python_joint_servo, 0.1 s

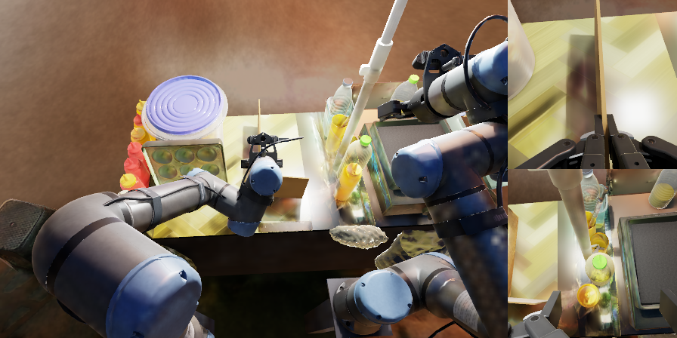R joints -74 -54 -111 -77 84 16, 368 -366 423, 46 2 -89, -4 -100 -4, 88. L joints -124 -100 -129 -6 112 -25, 439 -35 151, 65 1 -76, -2 -100 -3, 5. Camera -85 -7 984, 51 0 -86, -5 -100 -2
right.servo_j([-1.299, -0.941, -1.945, -1.353, 1.465, 0.280])
right.gripper.move(0.088)
left.servo_j([-2.160, -1.737, -2.256, -0.102, 1.953, -0.445])
left.gripper.move(0.005)

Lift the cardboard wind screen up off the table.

right.servo_j([-1.393, -1.006, -1.877, -1.388, 1.573, 0.362])
left.servo_j([-2.163, -1.695, -2.242, -0.156, 1.955, -0.448])
left.gripper.move(0.000)
